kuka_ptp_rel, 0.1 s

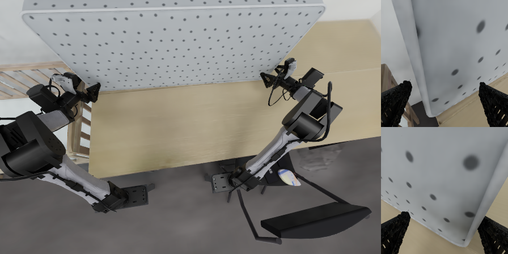R joints -45 136 94 2 -69 -34, 494 -511 90, 86 46 -23, 46 -88 -6, 94. L joints 27 123 67 33 55 18, 513 351 90, 84 -49 -23, -50 -87 3, 94. Camera 53 -5 711, 29 -11 -95, -14 -99 7

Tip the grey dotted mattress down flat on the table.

R: PTP_REL {A1 1.06, A2 -0.03, A3 -0.48, A4 1.31, A5 -0.45, A6 1.05}
L: PTP_REL {A1 0.28, A2 0.77, A3 1.70, A4 -0.85, A5 -0.15, A6 0.41}
